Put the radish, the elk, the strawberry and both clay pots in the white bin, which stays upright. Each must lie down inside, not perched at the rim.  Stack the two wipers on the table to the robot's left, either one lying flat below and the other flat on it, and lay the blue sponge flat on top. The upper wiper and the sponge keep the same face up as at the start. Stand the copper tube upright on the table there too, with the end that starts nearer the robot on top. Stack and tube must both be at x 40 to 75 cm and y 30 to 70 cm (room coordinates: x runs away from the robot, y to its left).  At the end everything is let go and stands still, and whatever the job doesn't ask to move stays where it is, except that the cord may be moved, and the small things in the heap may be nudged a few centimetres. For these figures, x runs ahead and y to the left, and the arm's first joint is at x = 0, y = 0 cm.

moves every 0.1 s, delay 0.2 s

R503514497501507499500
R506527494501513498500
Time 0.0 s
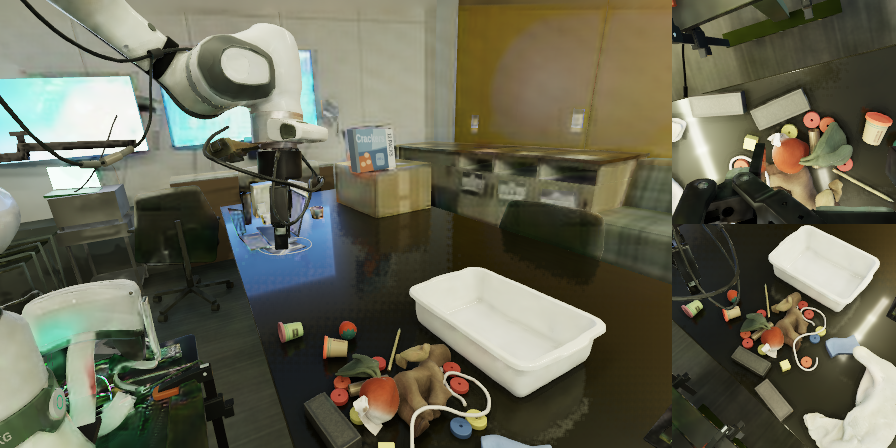C517 R472555389495599485489515598088e389440330

R510540491502519496500
R512548488502522496500
R511541489502519496500
R512540489502520496500
R513541489502521496500
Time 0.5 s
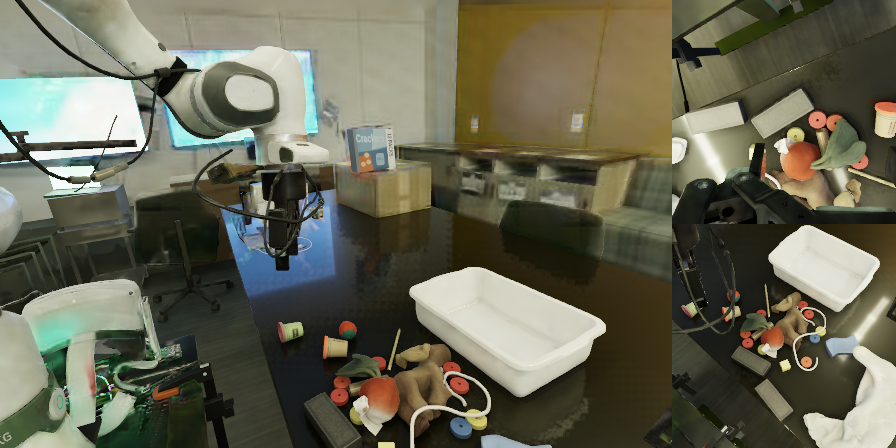C517 R473565388495599487506513599088e393440332

R512534490501518496500
R512538489501519496500
R513541489501520496500
R511536491501517496500
R512539490501518497500
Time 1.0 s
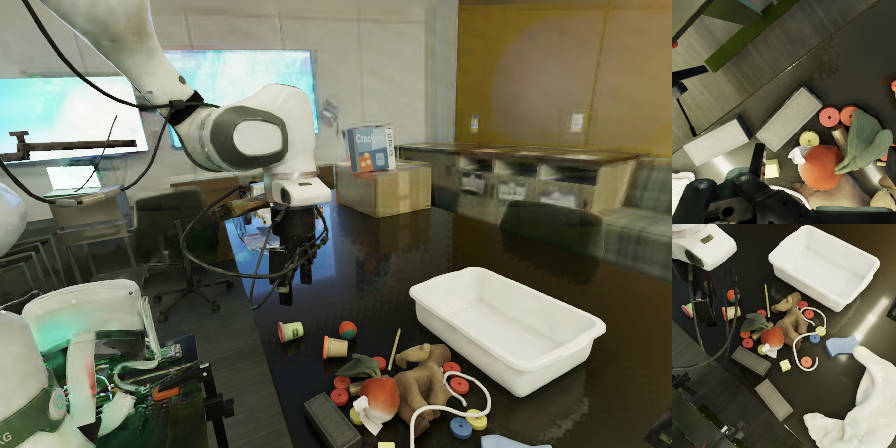C517 R476579384495599491530510595088e402441335

R513542490501520496500
R512536491501518497500
R511540490502519497500
R512542489503521497500
R511536490502518497500
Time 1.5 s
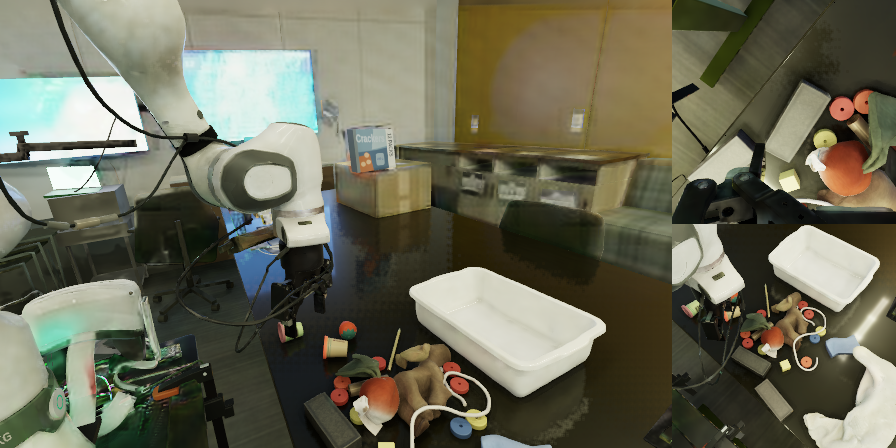C517 R479593382497600493551507586088e415443338

R511539489502518498500
R511538491502518498500
R512536492503517498500
R511532495502515498500
R511527497502513499500
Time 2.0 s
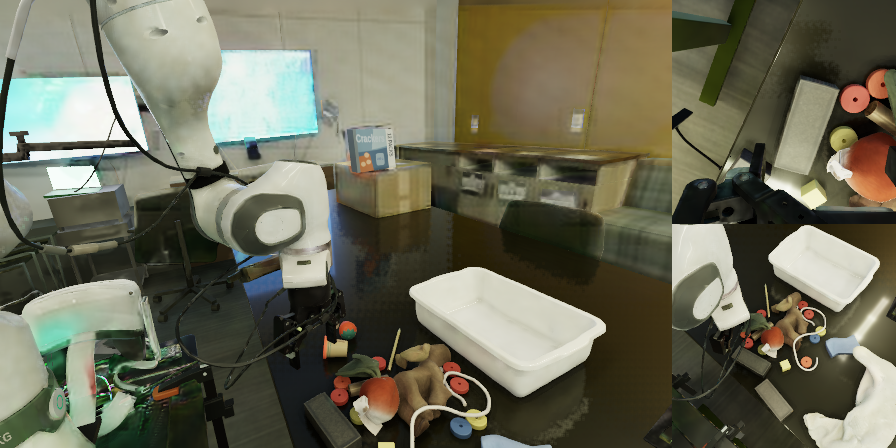C517 R482606378498600496569504572088e428448340

R510522500501511499500
R510518500501509498500
R509514500501507498500
R508512500501506498500
R507511500501506498500
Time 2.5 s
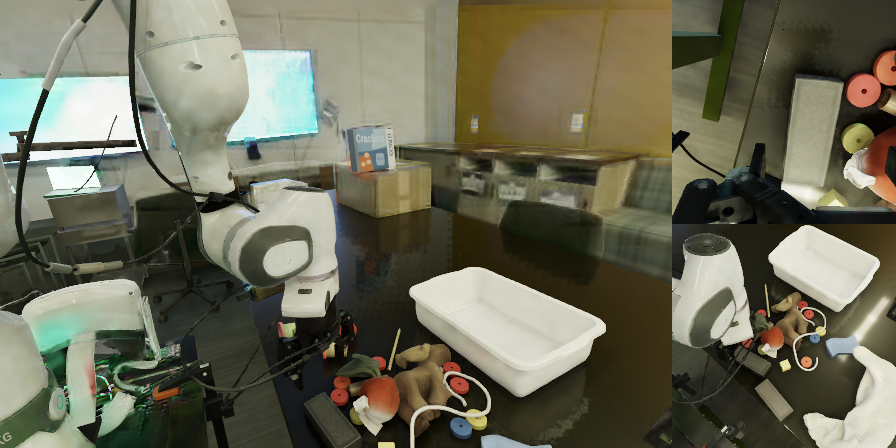C517 R484615376498600498579503561088e437453343

R507510499501506498500
R507511499501505499500
R506508500501504499500
R506505500
R506503501
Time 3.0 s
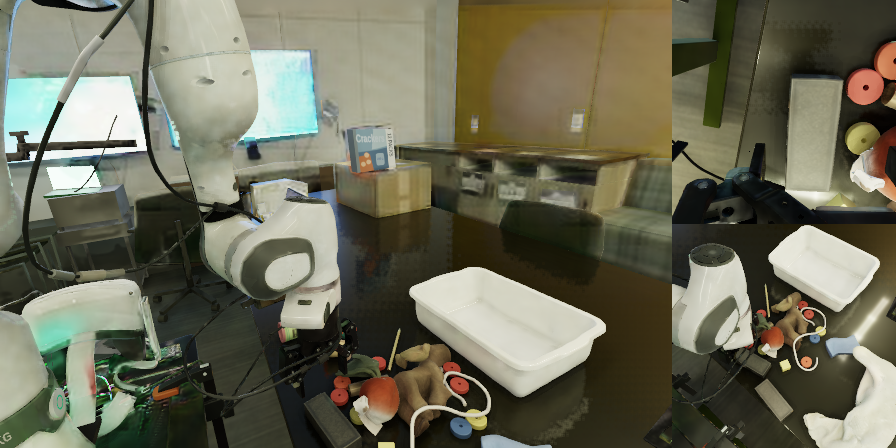C517 R485618375498600499583502556088e440455344

R506501500
R505500500
R505500500
R504500500
R503501500
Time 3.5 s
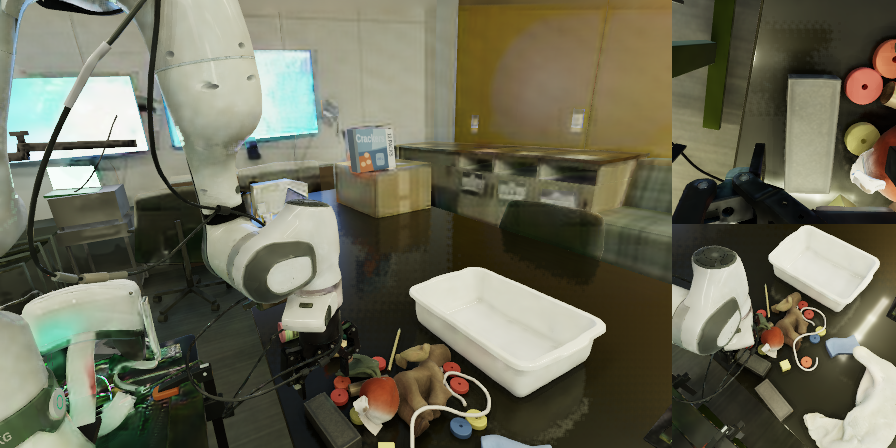C517 R485620375498600500584501555088e441456345

hold
hold
hold
hold
hold
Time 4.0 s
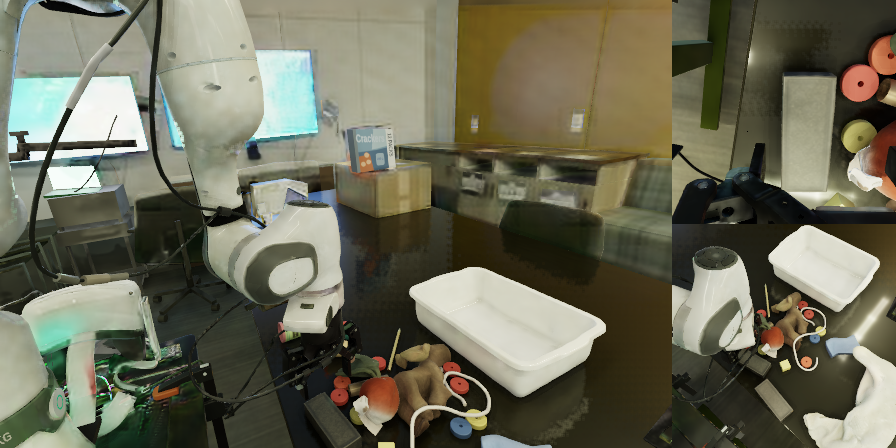C517 R486620375499600500584501554088e442457345

hold
R496511500500500500484
R493522500500499500484
R492532500500499500488
R492535501
R495533501
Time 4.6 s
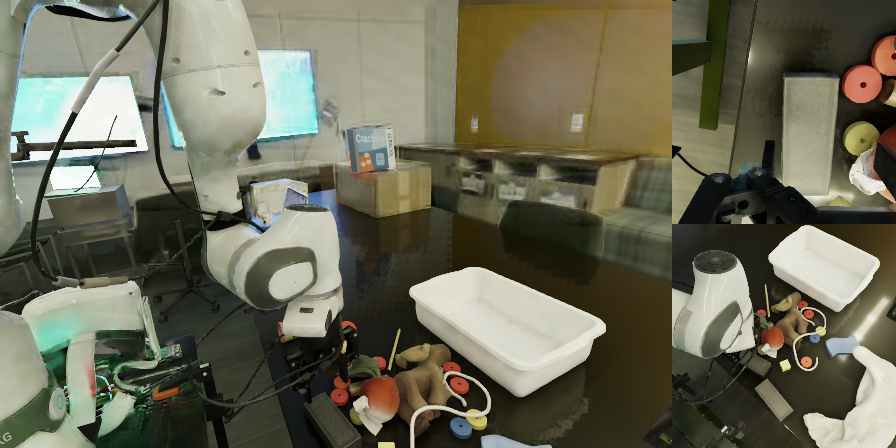C517 R486621375500600500584500554075e443458345

R499524502
R502519502
R503515501
R502513501
R501512501
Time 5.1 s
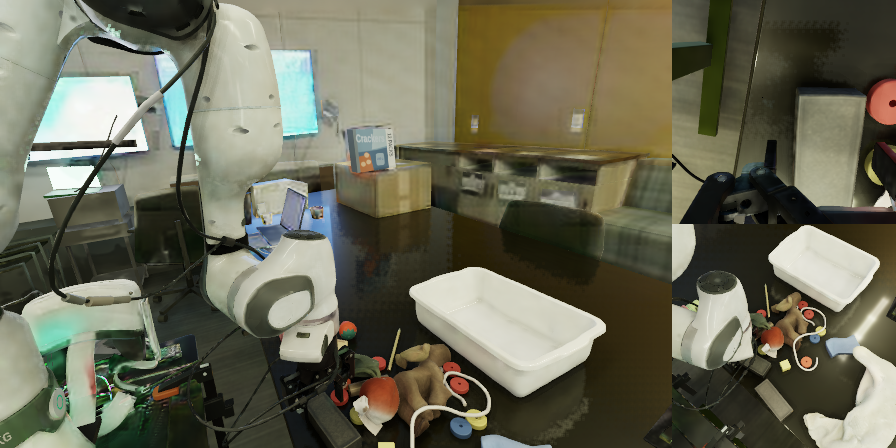C517 R483632375499600500584501555072e449465351

R501510501
R501510501
R501510501
R501510501
R501507501
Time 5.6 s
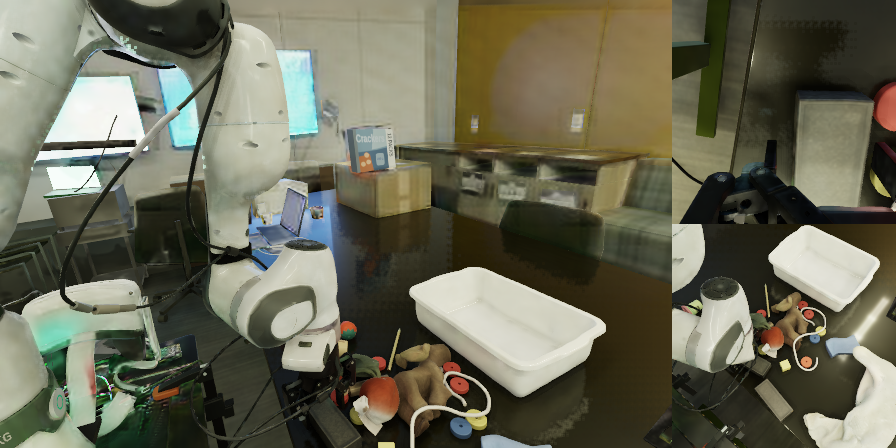C517 R484637375499600500584500555072e452469353

R501504501
R501502501
hold
hold
hold
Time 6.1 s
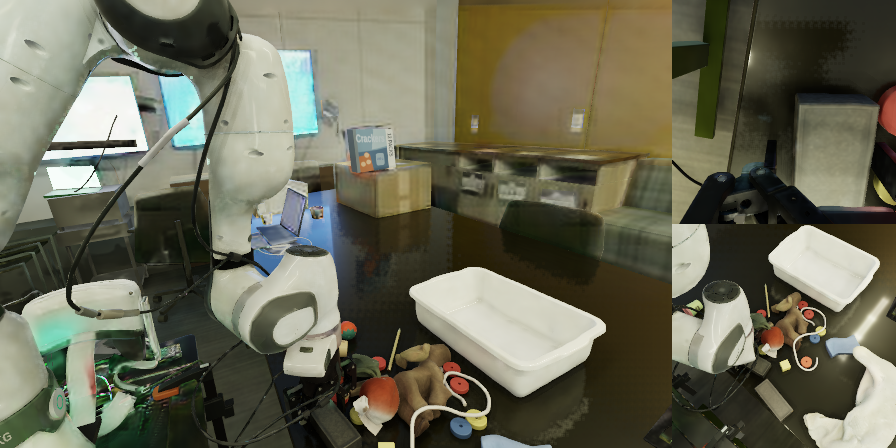C517 R484639375499600500584500555072e454471355

hold
hold
R499499500500501500460
R499499500500501500460
R499499500500500500460
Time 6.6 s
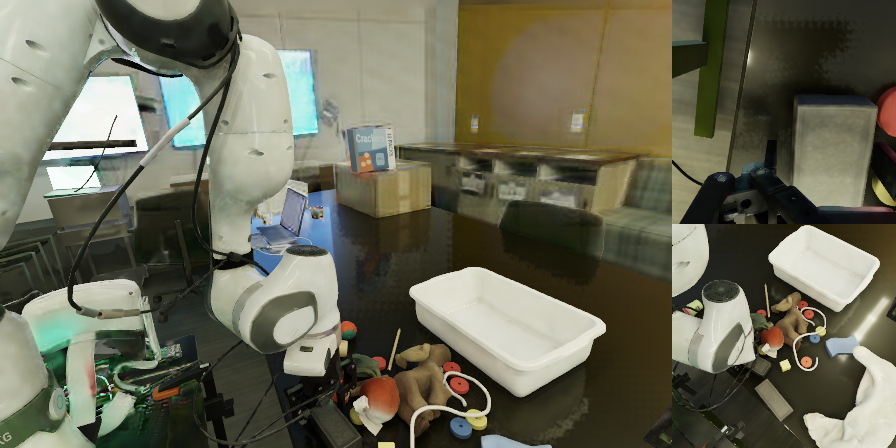C517 R484639375499600500584500555072e453471355

R499499499500500500460
R499499499500500500460
R499500499500500500460
R499486500500500500460
R499472501
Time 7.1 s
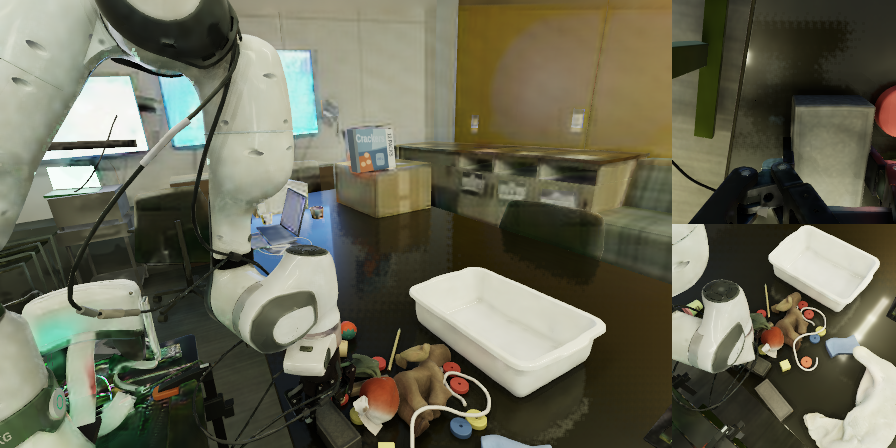C517 R484639375500600500584500554051e453471355

R495455514500496500490
R490441526499492501490
R485444535499490501490
R483453538498489501490
R482464537498489501490
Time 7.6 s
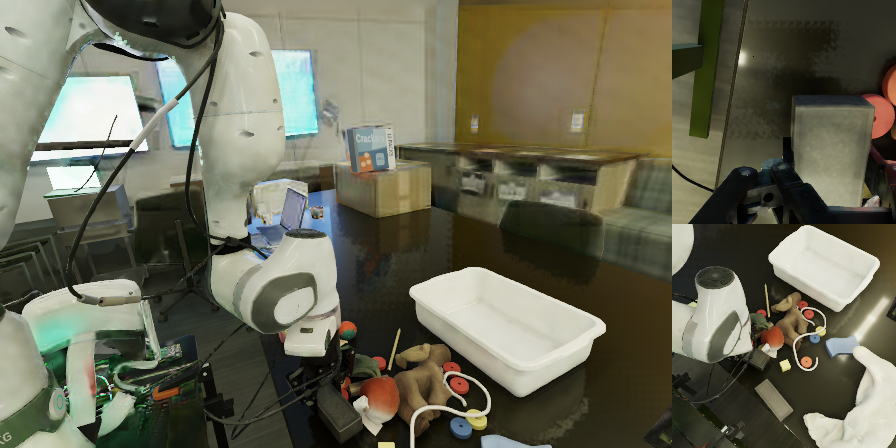C517 R485631381501600501582499557051e449466354

R484477524498492502490
R485485526498492502490
R488489529498492502490
R489491537498491501490
R492492530498492501490
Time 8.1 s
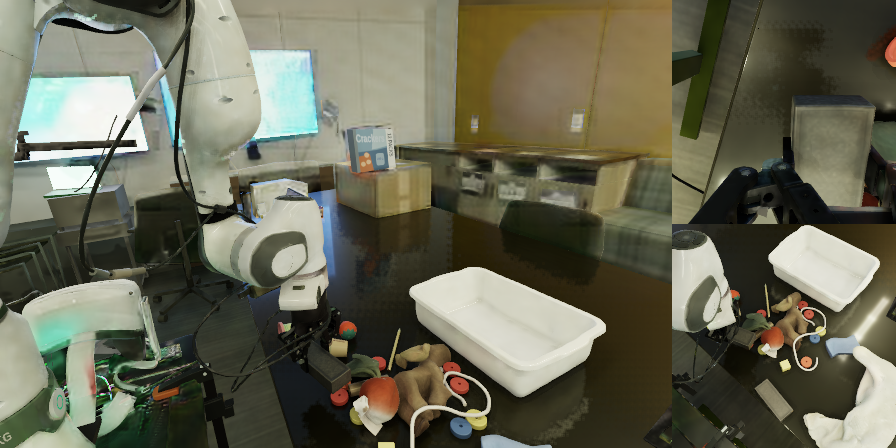C517 R479621395501600502576498565051e440459355

R492494533498492501490
R492496536497493501490
R492498542497492501490
R493500534498494501490
R493502536498494502490
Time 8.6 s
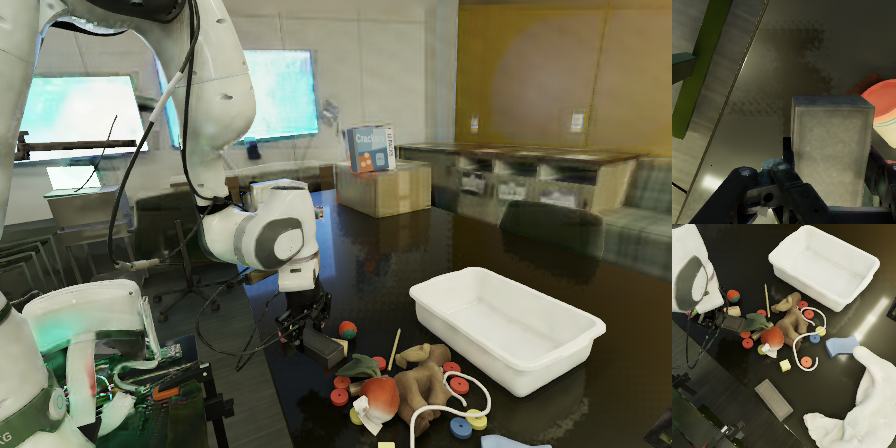C517 R476619407501600502569498572051e437459358

R493503537498493502490
R493502542498492502490
R494502534498494501490
R494502536498493501490
R493502538497493501490
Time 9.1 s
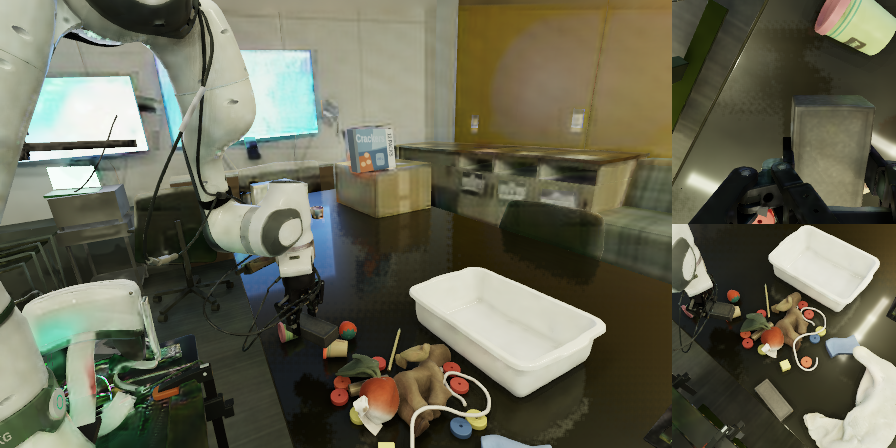C517 R472619421501600502562498578051e436461364

R492502543497492501490
R495501535497493501490
R495502536498493501490
R495502538498492501490
R494502543498491501490
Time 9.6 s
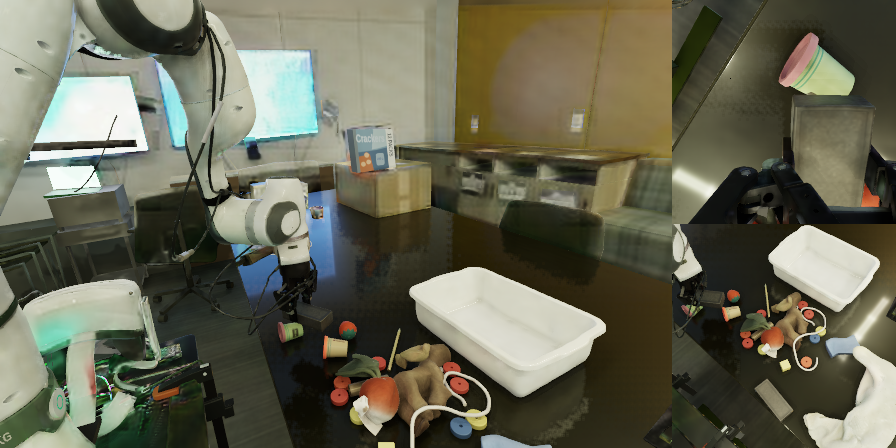C517 R468619437500600502555499584051e435465370

R496502534497492501490
R496503536497491500490
R496505538498490500490
R495505543498489500490
R498505534498491500490
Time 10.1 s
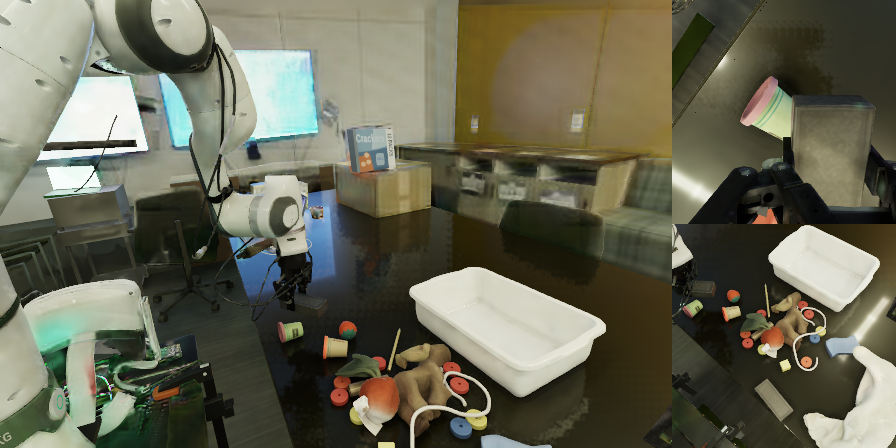C517 R465619449500600502549499587051e435469375

R498509535497490500490
R499513537497490500490
R498516541497489500490
R498523540498489500490
R499526535498489500490
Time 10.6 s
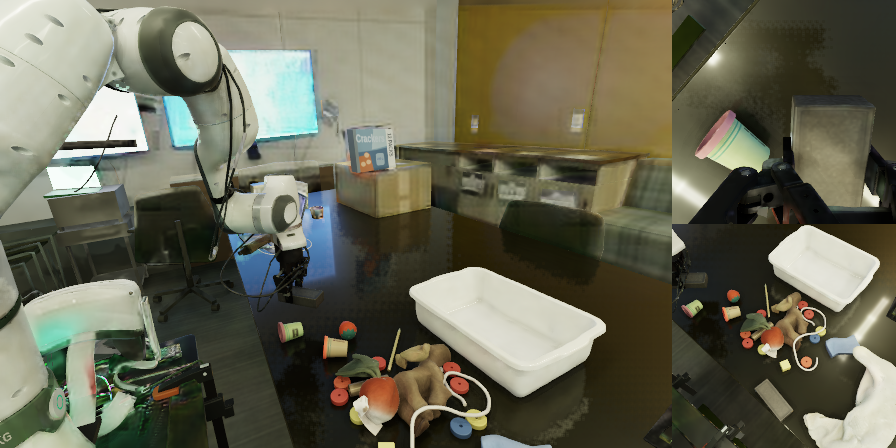C517 R461622464500600501541499591051e434476382

R501527528498490500490
R504521519498492500490
R506518512498494500490
R507515507498495499490
R507513505498496499490
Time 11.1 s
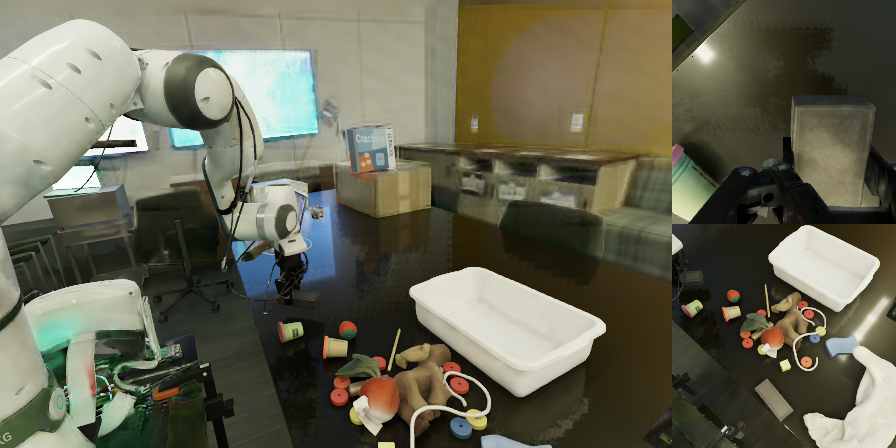C517 R458630475499600502533499595051e435487389

R507512504498496499490
R507510504498497499490
R507509503498497499490
R507509502498497499490
R508509501498497499490
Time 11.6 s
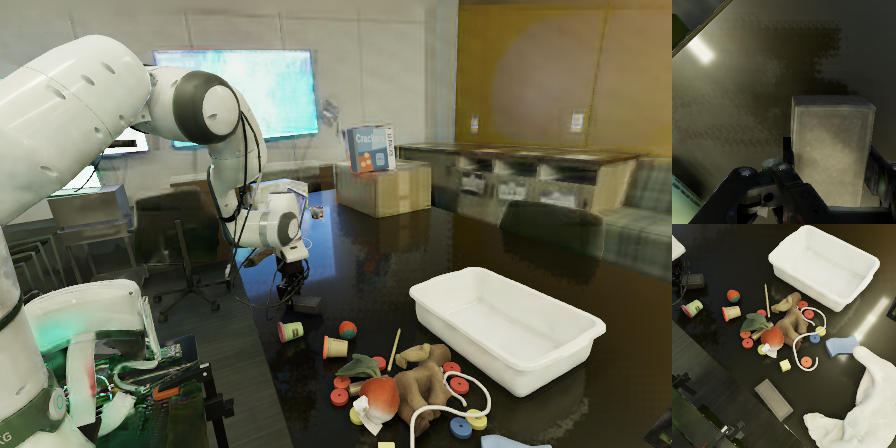C517 R457635476499600501532499595051e435491391

R508507501498497498490
R508504501498497498490
R508501501498497498490
R508500500499497499490
R508500500499497499490
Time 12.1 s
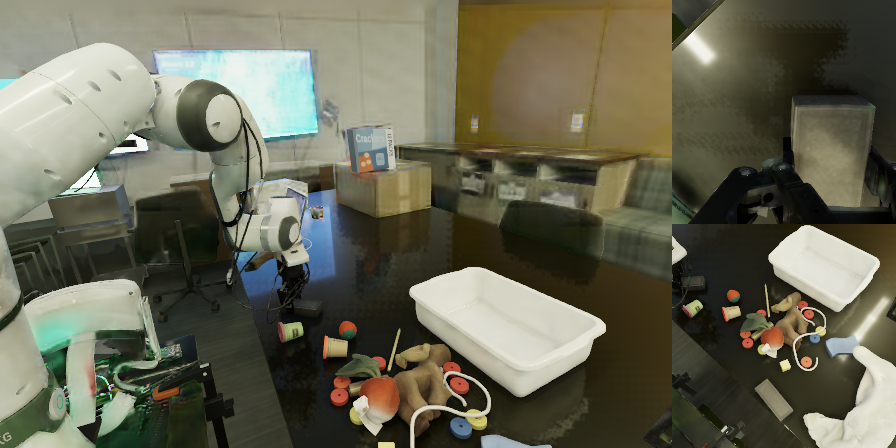C517 R457639477498600501532500595051e436494392

R507500499498497499490
R506499499498497499490
R504499499
R503499499
hold
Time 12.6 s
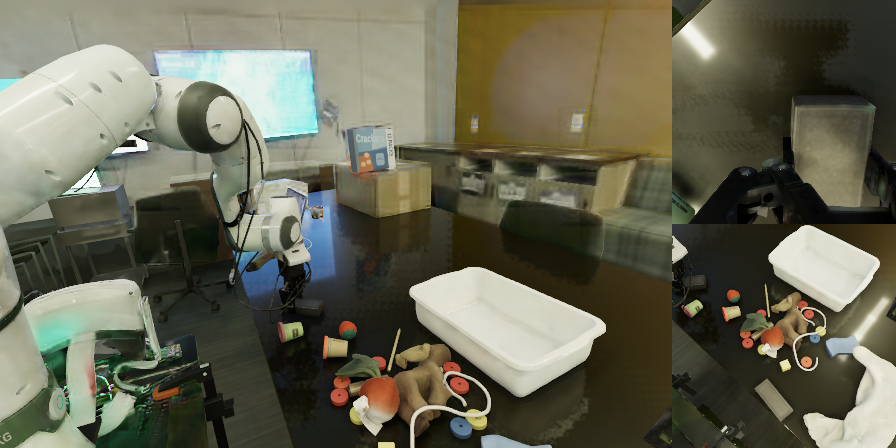C517 R459639477500600500529500596051e436495392

hold
hold
hold
hold
R498500500
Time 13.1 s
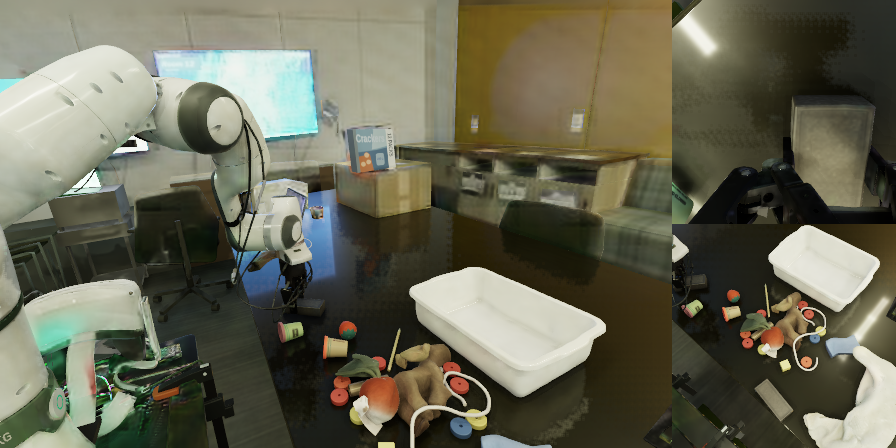C517 R460639477500600499528501596051e436495392

R498500500
R498500500
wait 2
R499500500501501500522
R500499500500500500522
R500499500500500500522
R499500500500500500515
R500500499500500500506
R500500499
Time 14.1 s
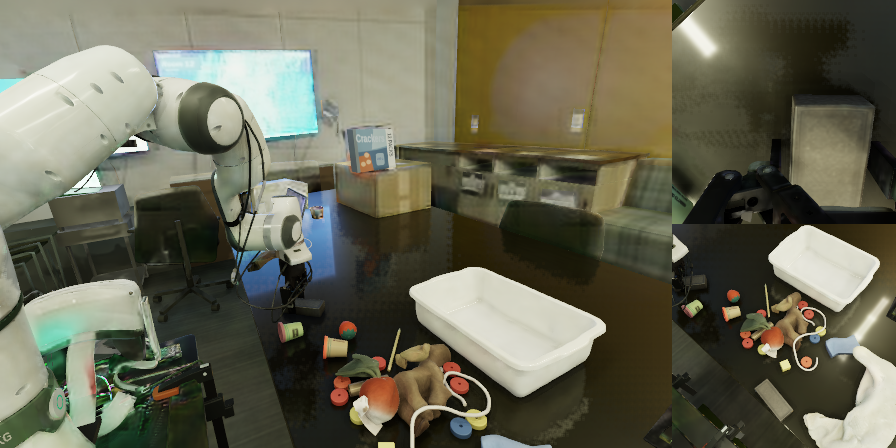C517 R459639477500600499529501596069e436495392

hold
R500485498
R500471497
R503454483500505500500
R506441467500509500500
R507447451499512500500
R505457442499513501500
